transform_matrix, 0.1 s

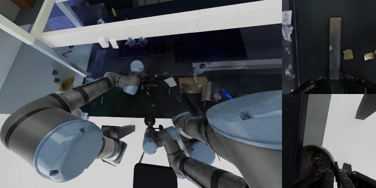R 95 -34 -36, 25 5 -97, -95 -20 -25, 5. L 443 30 15, 0 0 -100, -100 -1 0, 22. Camera 153 -86 782, 26 17 -95, 5 -98 -17
right matrix: 0.209 -0.946 0.247 0.095 -0.978 -0.203 0.048 -0.034 0.004 -0.252 -0.968 -0.036; gripper: 0.005
left matrix: 0.011 -1.000 0.001 0.443 -1.000 -0.011 0.002 0.030 -0.002 -0.002 -1.000 0.015; gripper: 0.022

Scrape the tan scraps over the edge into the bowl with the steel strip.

right matrix: 0.208 -0.946 0.248 0.095 -0.978 -0.202 0.049 -0.033 0.004 -0.253 -0.967 -0.036; gripper: 0.000
left matrix: 0.011 -1.000 0.002 0.437 -1.000 -0.011 0.002 0.030 -0.002 -0.002 -1.000 0.015
